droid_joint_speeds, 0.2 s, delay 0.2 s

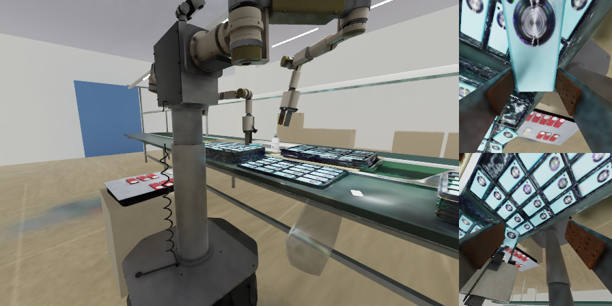R joints 5 62 -89 -76 -86 -84, 491 -180 272, -9 18 -98, -59 -81 -10, 84. L joints 12 87 -84 -78 88 -21, 431 31 144, 0 -1 -100, -87 -49 0, 54. Camera -371 -762 283, 62 76 -18, 78 -63 0

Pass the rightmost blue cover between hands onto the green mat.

[-0.30, 0.46, 0.35, -0.07, 0.27, 0.70, 0.00, 0.00, 0.00, 0.00, 0.00, 0.00, 0.00, 0.49]
